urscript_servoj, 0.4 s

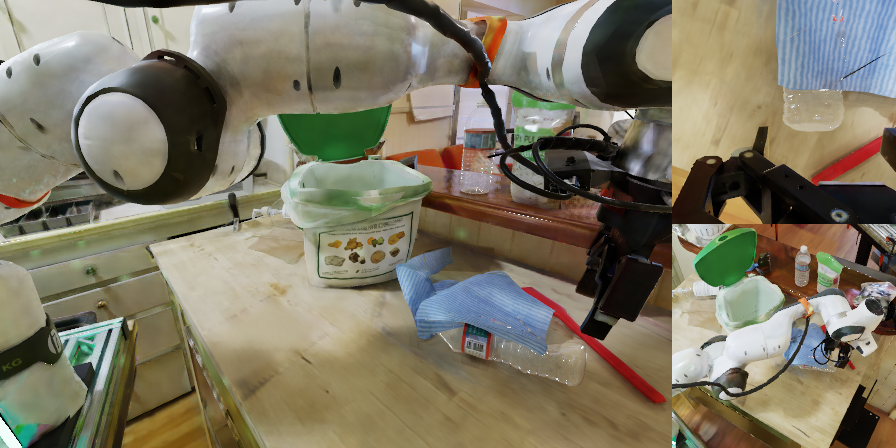R joints -26 67 -5 -26 10 84 26, 685 -320 105, -10 16 -98, 81 59 1, 83. Camera 290 -517 347, 35 88 -33, 92 -38 -4
servoj([-0.4498, 1.1645, -0.0857, -0.4549, 0.1782, 1.4582, 0.4478])
rq_move(6)

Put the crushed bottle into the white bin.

servoj([-0.4562, 1.0083, -0.0638, -0.8482, 0.2200, 1.7011, 0.3845])
rq_move(5)
